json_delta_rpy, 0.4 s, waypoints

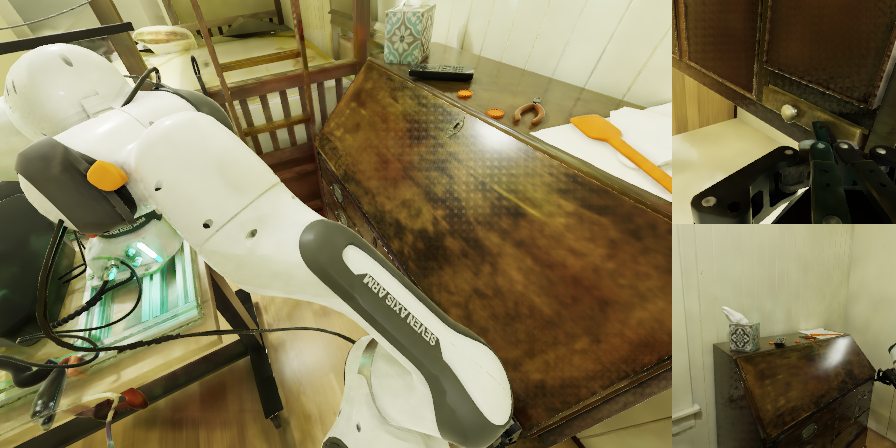R 485 -684 -42, 72 -18 -67, 69 7 72, 0. Camera 261 -635 536, 25 65 -72, 89 -44 -9

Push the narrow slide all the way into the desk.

{"arm": {"position": {"x": -12.7, "y": 23.1, "z": 2.1}, "rotation": {"roll": 0.5, "pitch": -0.2, "yaw": 0.5}}}
